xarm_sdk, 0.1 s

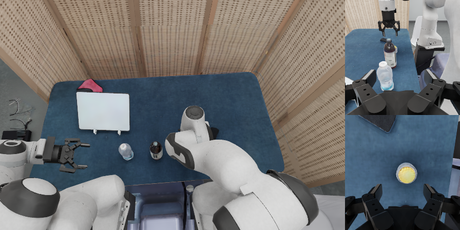R 281 -133 141, -1 1 -100, -100 -5 1, 74. L 179 318 260, 4 -91 -42, -100 -5 0, 85. Camera -82 -31 1149, 46 -3 -89, -2 -100 2
right.set_servo_cartesian([280.7, -133.2, 140.6, 179.7, 0.3, -87.2])
right.set_gripper_position(738)
left.set_servo_cartesian([179.0, 317.9, 260.4, 179.6, -65.3, -86.8])
left.set_gripper_position(850)

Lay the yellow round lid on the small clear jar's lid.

finish()
